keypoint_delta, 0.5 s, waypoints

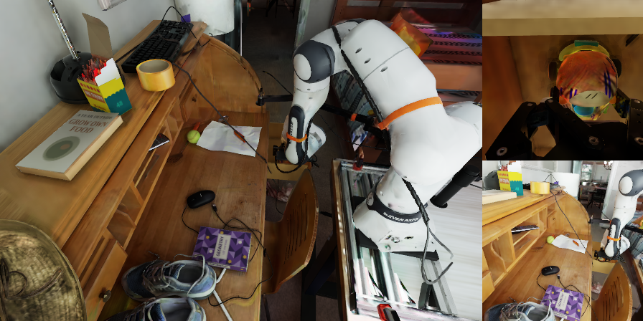R 226 871 853, 2 97 26, -99 -1 13, 68. Camera 925, 0 72 69, 100 0 0

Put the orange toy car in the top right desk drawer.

R494501494516501491484503490
